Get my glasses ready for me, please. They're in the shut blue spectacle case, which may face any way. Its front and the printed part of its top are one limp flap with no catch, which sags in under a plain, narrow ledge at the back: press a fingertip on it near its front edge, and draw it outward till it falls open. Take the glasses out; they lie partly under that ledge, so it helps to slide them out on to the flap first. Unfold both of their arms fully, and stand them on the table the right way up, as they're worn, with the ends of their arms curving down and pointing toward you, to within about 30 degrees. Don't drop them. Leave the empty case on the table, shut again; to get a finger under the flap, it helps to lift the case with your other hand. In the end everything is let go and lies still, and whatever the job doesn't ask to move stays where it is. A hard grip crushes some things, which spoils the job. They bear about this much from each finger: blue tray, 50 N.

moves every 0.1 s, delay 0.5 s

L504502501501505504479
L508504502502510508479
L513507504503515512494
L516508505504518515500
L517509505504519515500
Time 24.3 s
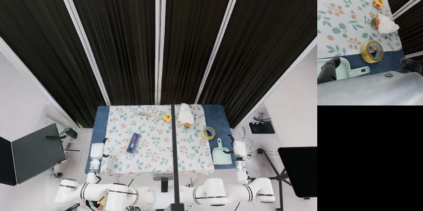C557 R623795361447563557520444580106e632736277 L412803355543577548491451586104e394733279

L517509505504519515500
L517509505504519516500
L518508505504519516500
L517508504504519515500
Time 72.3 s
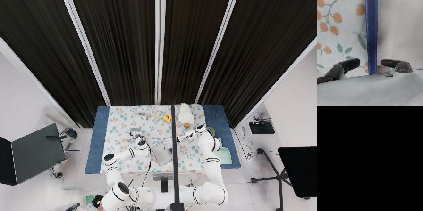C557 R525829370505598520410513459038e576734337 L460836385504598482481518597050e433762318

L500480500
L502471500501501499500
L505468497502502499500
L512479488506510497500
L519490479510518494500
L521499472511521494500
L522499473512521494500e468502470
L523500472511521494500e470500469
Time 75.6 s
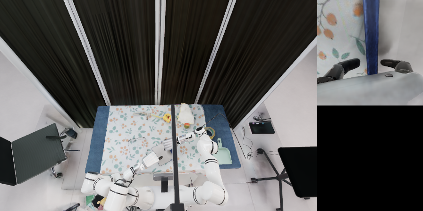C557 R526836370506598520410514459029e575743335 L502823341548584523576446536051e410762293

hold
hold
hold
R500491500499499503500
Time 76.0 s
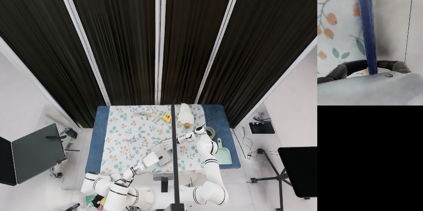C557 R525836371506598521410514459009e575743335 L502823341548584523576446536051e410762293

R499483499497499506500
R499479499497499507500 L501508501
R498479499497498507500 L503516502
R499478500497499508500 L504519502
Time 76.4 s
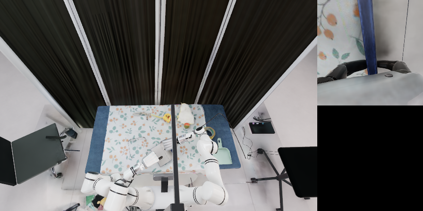C557 R526836370506598520410514459009e575743335 L502823341548584523576446536051e410762293

R498480498497498508500 L505519502500500501500
R499489498498499505500e500518493 L508514503
R498497499 L511508504
L513503506
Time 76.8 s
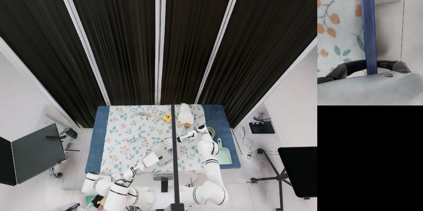C557 R526830370499599516410506457009e577745334 L502825341548584523576446536051e411764293

L514501507
L514498507
L513497507
R500507500501500497500 L509499506499499501500
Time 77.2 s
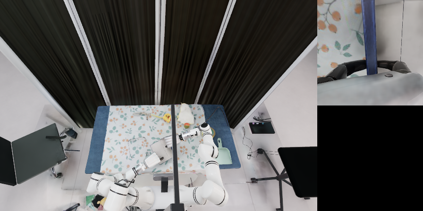C557 R525824370491599513410498456009e578751332 L505832342548585523577447536051e417768294

R500515500502501494500 L505501504498499503500
R499519499503501492500 L503502502498500504500
R500516501504502492500e497466512 L502502502499500504500
R501514505504502492500 L502502503499500504500
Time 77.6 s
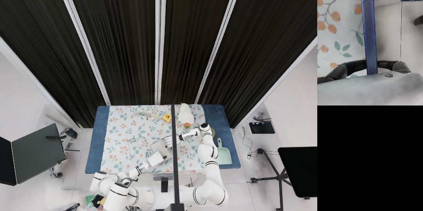C557 R525823370491599513410498456009e578751332 L510832344548585523577447536051e419770296

R500516504504502492500 L502502503498500503500
R500513501502501495500 L501501503
R500508502
R500505501
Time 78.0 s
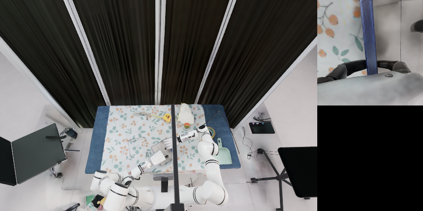C557 R525831369500599516410507457009e576745334 L513832345543588521579452537051e419769297

R500502499
hold
hold
hold
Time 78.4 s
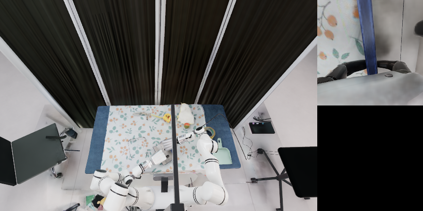C557 R525836370507598520410514460009e575741336 L513833346541589519581455538051e419769298

hold
R501502500502499496500
R501504500504500492500
R500502502505500490500
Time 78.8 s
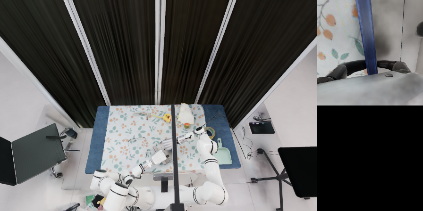C557 R525836370507598520410514459009e574741336 L513833346541589519581455538051e419769298

R500501505506500491500
R499500505504500495500
R499499503
R499499502
hold
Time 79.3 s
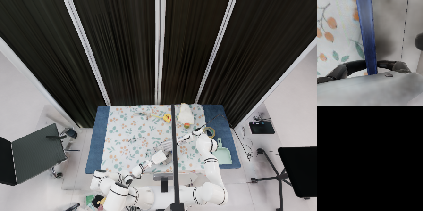C557 R526838369515596524412524460009e572736337 L513833346541589519581455538051e419769298

hold
hold
hold
hold
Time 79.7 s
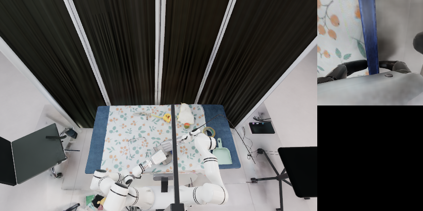C557 R526838370519594527413529460009e570732337 L513833346541589519581455538051e419769298

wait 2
R500499500498500504529
R500499500495500509529
R502494497495500508515
R503488494496499505505
R504476500496500506500
R506470503496501507500
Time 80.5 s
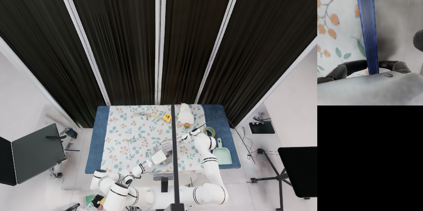C557 R525837371517595527412527460019e571733337 L513833346541589519581455538051e419769298

R523469511494506502500
R538470520492511497500
R546473522493513495500 L506496499499494502500
R546476516493513497500 L511492498499489503500
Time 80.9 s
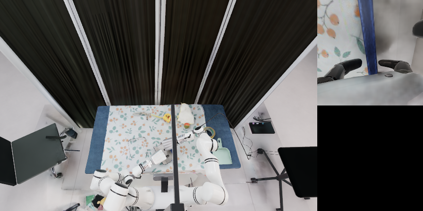C557 R525832370507598519410515459031e575736336 L513833346541589519581455538051e419769298

R544485502497516502500 L516491501496493501500
R542494488501520507500 L514494508495498503500
R542496483499523508500 L513497513496499504500
R542495487500524509500 L515499512496500503500
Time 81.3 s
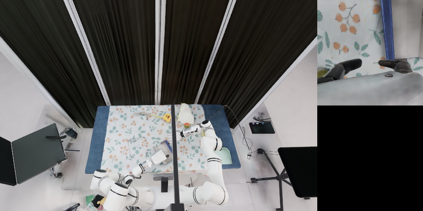C557 R537819377510599507405512471031e581731336 L513833347537590522581457540051e419770296

R541496485500523509500 L516498512497500502500e511504510
R542496484500523509500 L516496512e511502512
R536497487500520508500 L517496510
R531498488500517507500 L516499510
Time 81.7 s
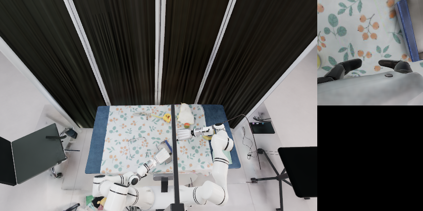C557 R552815376505600503400506492031e592724333 L518830349532592521580462547051e420773291

R521497491500512505500 L515501509
R516499492500509503500 L513503510
R508499496501504502500 L511506509e512496519
R503501498 L510509507e512495521
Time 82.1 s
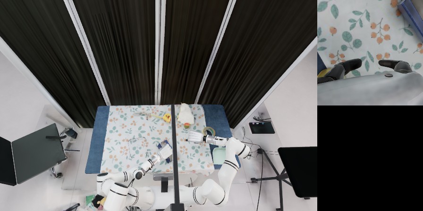C557 R570813370492600504404492527031e608719323 L524829356529594518581465548051e425775295

R501500500 L505506503
L501502500
hold
hold
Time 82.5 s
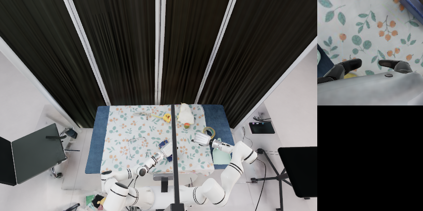C557 R576812368488599506409487538031e614719319 L529829359530594518580465548051e429776298

hold
hold
hold
hold
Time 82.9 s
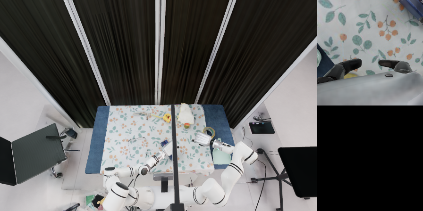C557 R576812368487599506409486539031e614719318 L531831361530594518580465548051e432775302

L499486500
L499471500
L479471502498500500500
L459479502496501501500e461468508
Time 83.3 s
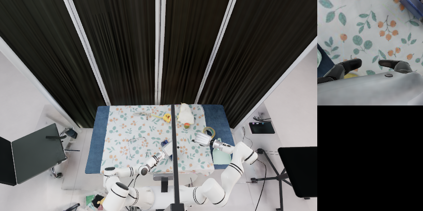C557 R576812368487599506409486539031e615720318 L531831361530594518581465548051e431774302

L442488507498501504500e455462503
L437493507500501506500
L434495506500501507500
L435494507500502506500
L434495507501503507500
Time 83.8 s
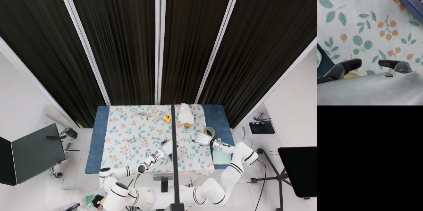C557 R576812368487599506409486539031e615720318 L526822360530594516581466548051e424770301

L434494508503503508500
L434493508502502507500
L435493508501502506500
L435493508501502506500
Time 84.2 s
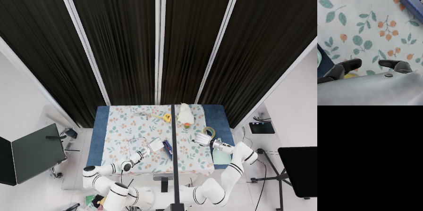C557 R576812368487599506409486539031e615720318 L502818361527596511582472549051e408754299

L436493507500503506500
L445494505500502505500
L453494505501502505500
L467496503500502503500
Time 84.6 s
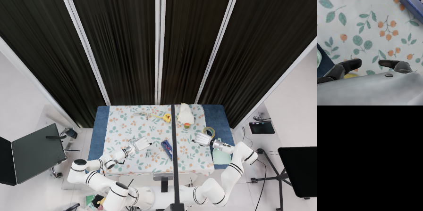C557 R576812368487599506409486539031e615720318 L472815362520598508585479547051e401731302

L476497503
L489498501
L496500501
hold
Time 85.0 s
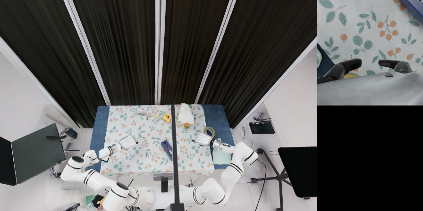C557 R576812368487599506409486539031e615720318 L452813362515599507587484546051e400721302

hold
hold
hold
hold
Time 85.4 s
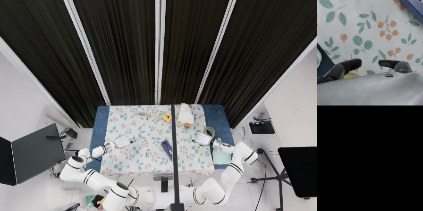C557 R576812368487599506409486539031e615720318 L444812363513599507588486545051e400720302

hold
hold
hold
hold
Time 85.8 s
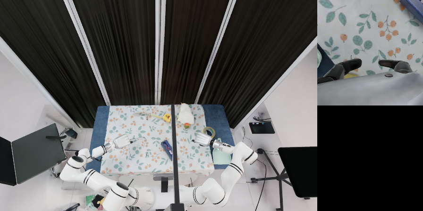C557 R576812368487599506409486539031e615720318 L444812363513599507588486545051e400720302

hold
hold
hold
hold
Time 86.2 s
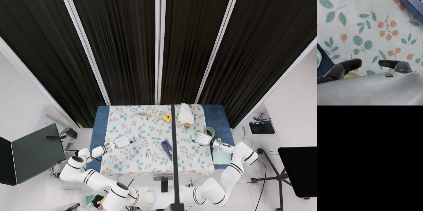C557 R576812368487599506409486539031e615720318 L444812363513599506588486545051e400720302

hold
hold
hold
hold
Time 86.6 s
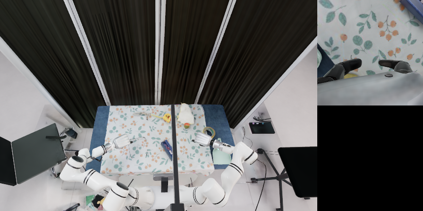C557 R576812368487599506409486539031e615720318 L444812363513599507588486545051e400720302

done
